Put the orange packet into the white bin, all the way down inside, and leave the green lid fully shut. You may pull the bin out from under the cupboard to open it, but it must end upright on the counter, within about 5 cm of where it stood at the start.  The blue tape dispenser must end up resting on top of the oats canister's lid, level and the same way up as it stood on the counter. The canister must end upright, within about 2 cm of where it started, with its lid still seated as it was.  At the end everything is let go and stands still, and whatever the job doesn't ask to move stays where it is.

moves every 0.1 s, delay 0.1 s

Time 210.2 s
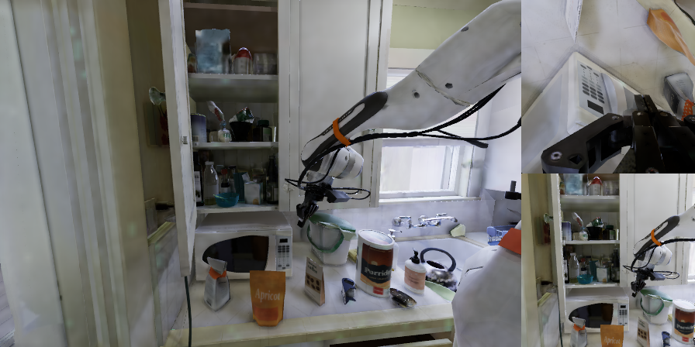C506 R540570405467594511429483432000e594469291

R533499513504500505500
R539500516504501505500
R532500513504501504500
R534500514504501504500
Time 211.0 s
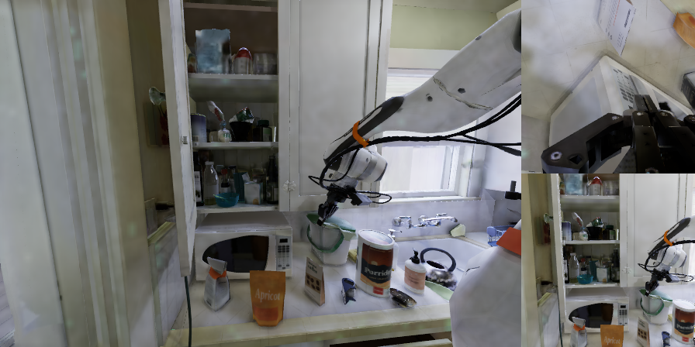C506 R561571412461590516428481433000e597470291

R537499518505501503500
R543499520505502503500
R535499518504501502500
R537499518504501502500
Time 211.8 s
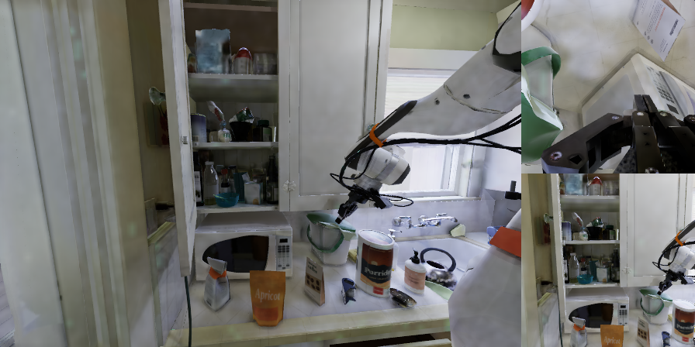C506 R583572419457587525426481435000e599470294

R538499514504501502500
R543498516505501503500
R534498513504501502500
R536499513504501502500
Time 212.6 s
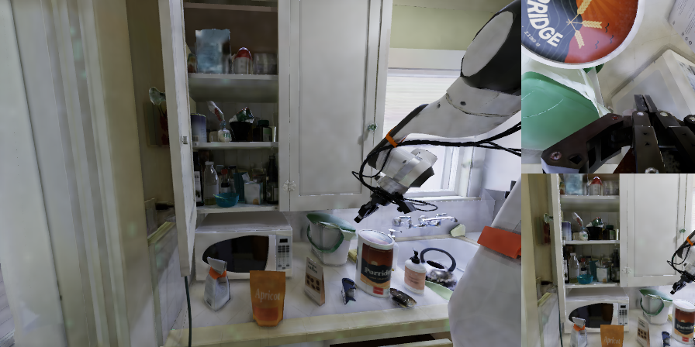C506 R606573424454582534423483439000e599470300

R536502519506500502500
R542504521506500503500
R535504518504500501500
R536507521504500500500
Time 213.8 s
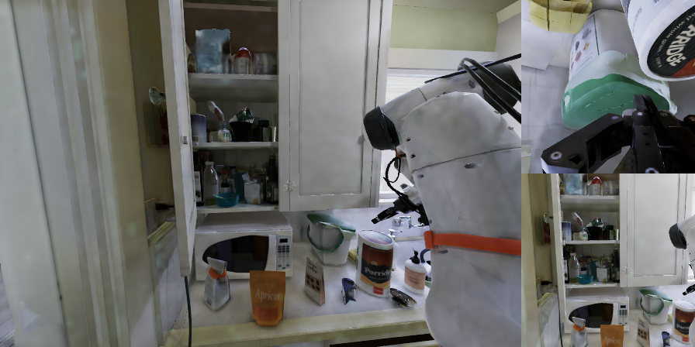C506 R634581438447570548423482439000e586481338

R516525537505497505500
R513526543506497506500
R511521534505497504500
R505522534505497505500
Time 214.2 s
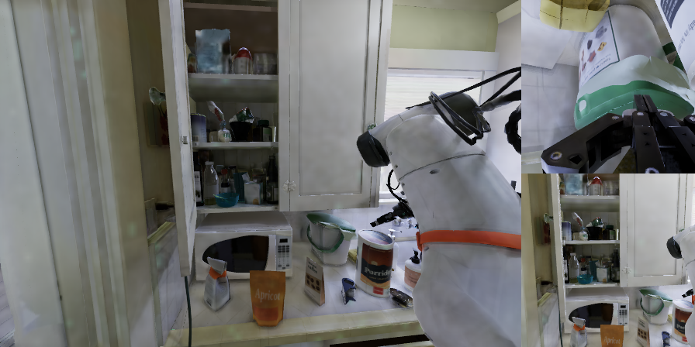C506 R637589446443565549424480438000e590490350

R499521536506498505500
R495519538506498506500
R496516534506498505500
R495515526505498506500
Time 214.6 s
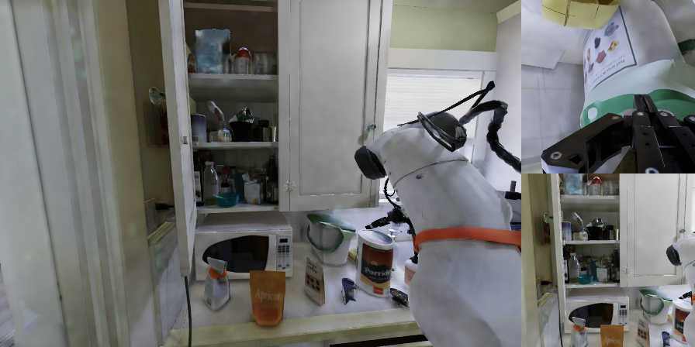C506 R636596455439561551425478437000e592498357

R495512520505498506500
R495509515505499506500
R496506513506499505500
R497503511506499504500
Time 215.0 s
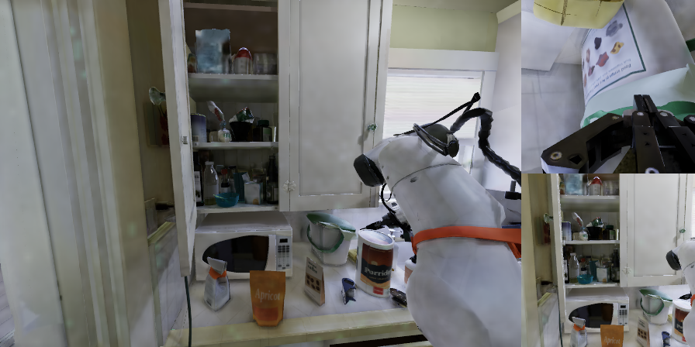C506 R633602459436558551427475437000e594503361

R497501510506499504500
R498501510505499504500
R498501510505500504500
R498501510505500503500
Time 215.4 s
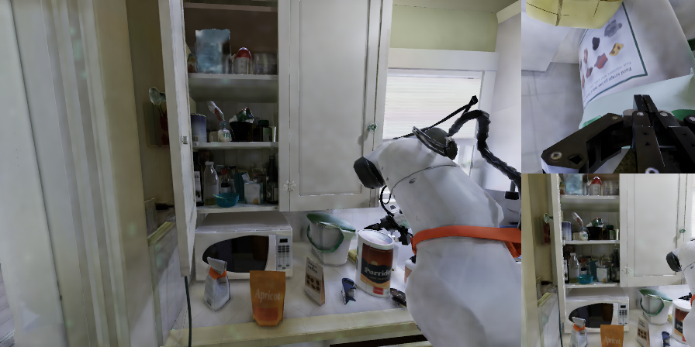C506 R631604460435555552427474436000e595505362

R499500509505499503500
R501497508505499502500
R502495507505499502500
R503494506504499501500
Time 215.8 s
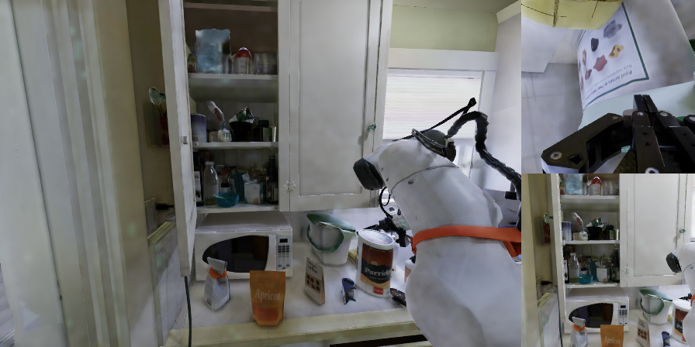C506 R629606461434554552428473436000e595506363

R503494506504499501500
R503494506504499501500
R503495505504500501500
R503498503
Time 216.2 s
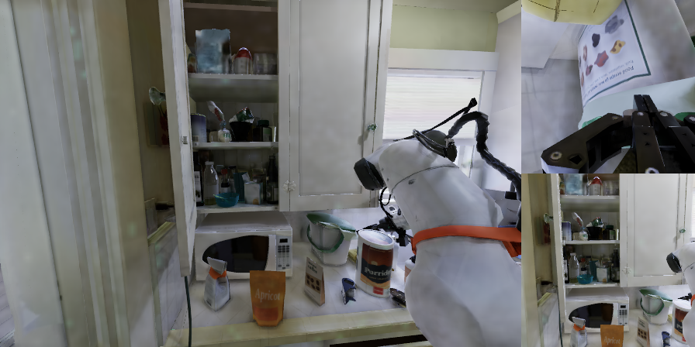C506 R630605462433552553428474435000e596506363

hold
hold
hold
hold
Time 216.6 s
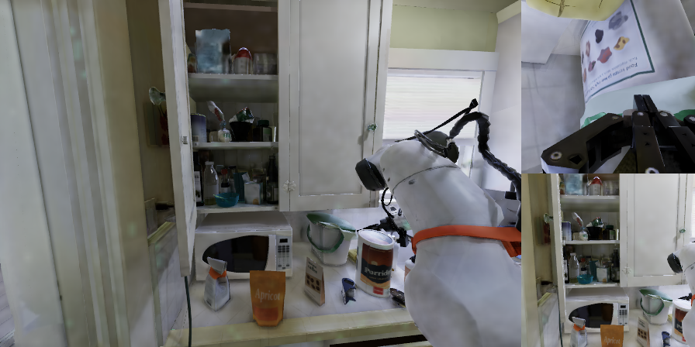C506 R631604463433551554428475435000e597507363

hold
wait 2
R490509497502501506500
R480519495504502511500
R479514494501501513500
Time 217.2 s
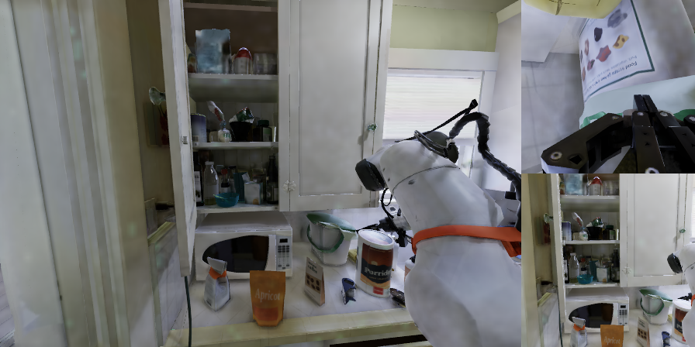C506 R629605463432548555429474435000e597507363

R484505493498500512500
R492487496495500510500
R497473501493500509500
R499461503493499513500
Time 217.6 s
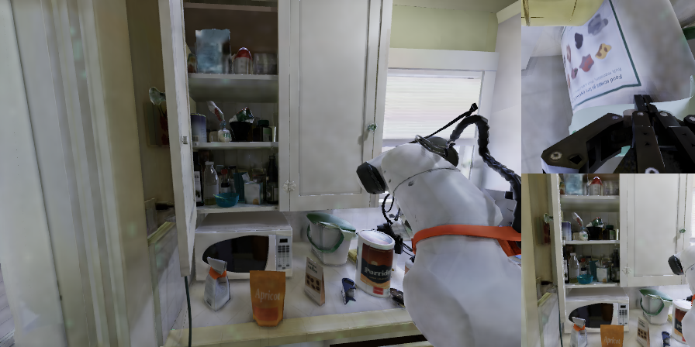C506 R624608462427541555432466435000e599510364

R498455501494497517500
R496451499498495521500
R493451498501494523500
R491455498506493523500
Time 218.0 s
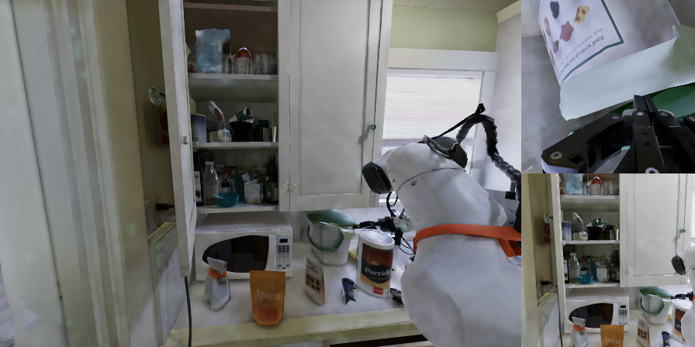C506 R624596463420529552440454434000e603510363

R489459500510493522500
R489466502515493518500
R489471503519493514500
R489476504522493509500
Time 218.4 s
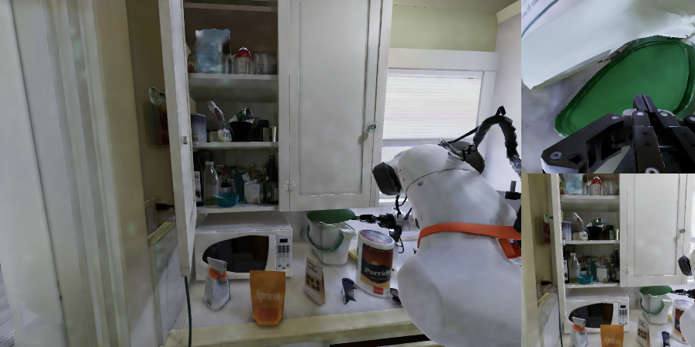C506 R621583463413505549455452425000e610512362

R490479503524494506500
R493486503517495503500
R496491502510497502500
R498495501504498501500
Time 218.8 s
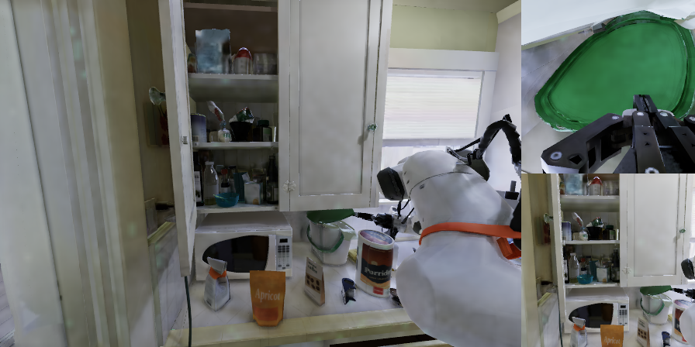C506 R619578463411490545461466414000e614517362

R498496501
R498496500
R498497500
R499498500
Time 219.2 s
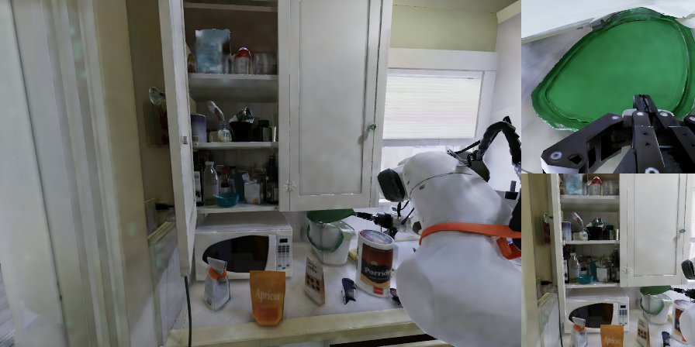C506 R619577464411489544462468413000e615518363

hold
hold
hold
hold
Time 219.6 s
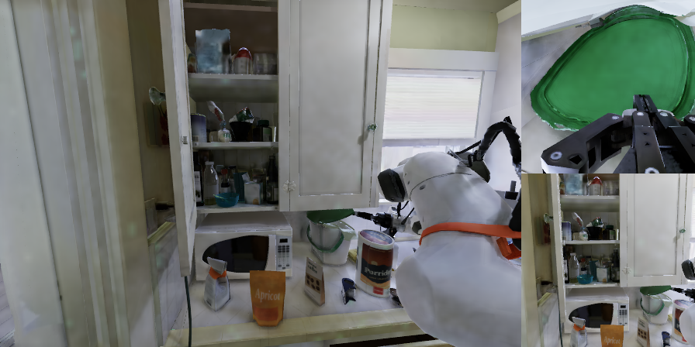C506 R618577464410488543462469413000e615518363

hold
R501505485498498498540
R502510471496497496540
R502511470496497495540
R504506461495497493540
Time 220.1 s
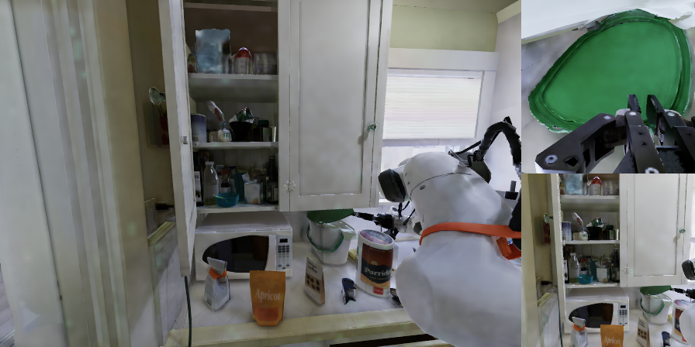C506 R619578461410489542464467413015e615518362

R503499455495497490534
R501495458496497490525
R498487455496498489517
R494483452496499488509
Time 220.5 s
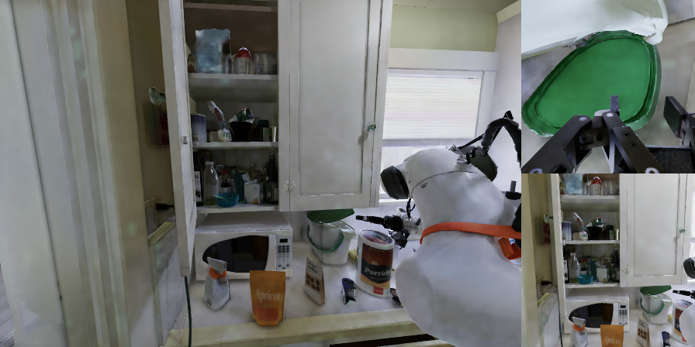C506 R622579451408497538465466413048e615514360

R490483449496499488500
R482484447497500488500
R475487447497501489500
R470491447498502489500
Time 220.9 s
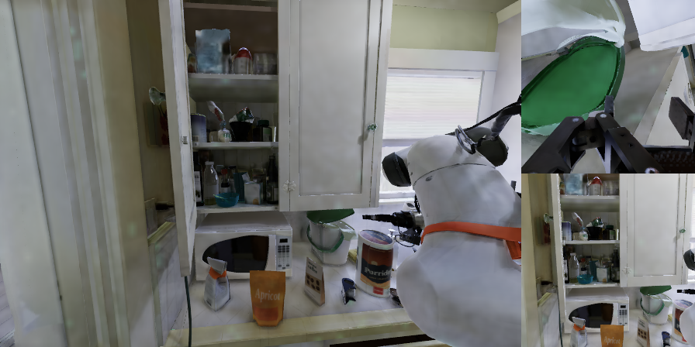C506 R622574439407507535465466413052e612503355

R465496448498502490500
R463499448499503491500
R461500448500503492500
R460502448500503493500
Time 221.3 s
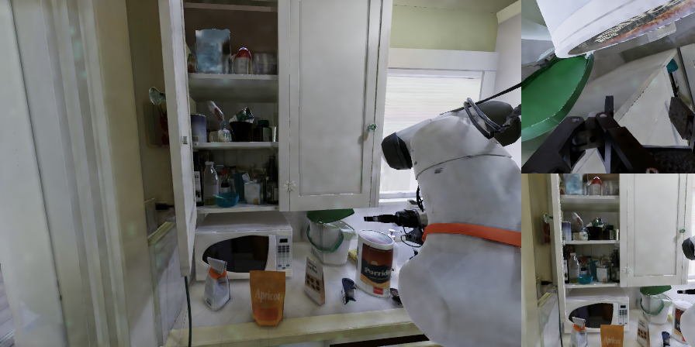C506 R616572427407514535462466414052e605491347

R459503448500502493500
R459504448501502493500
R457505450501502494500
R455506451501501494500
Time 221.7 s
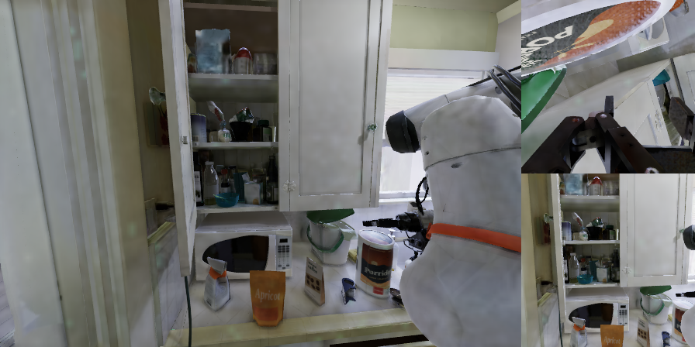C506 R607573416408518536460467414052e600482337

R454507452501501494500
R452509455502500494500
R450510457502499495500
R449512459502498495500
